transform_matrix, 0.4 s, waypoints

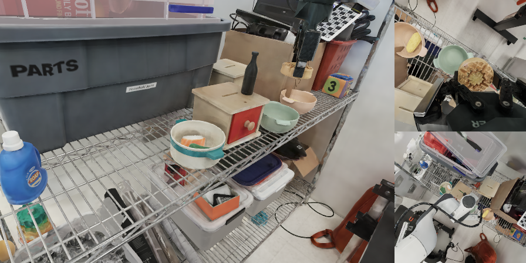R 636 -206 191, -2 1 -100, -57 82 2, 71. Camera 357 382 353, 61 -60 -51, -65 -75 10
matrix: -0.822 -0.569 -0.017 0.636 -0.569 0.822 0.010 -0.206 0.008 0.018 -1.000 0.191; gripper: 0.071

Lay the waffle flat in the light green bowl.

matrix: -0.641 -0.768 -0.003 0.671 -0.768 0.641 0.003 -0.246 0.000 0.004 -1.000 0.085; gripper: 0.031
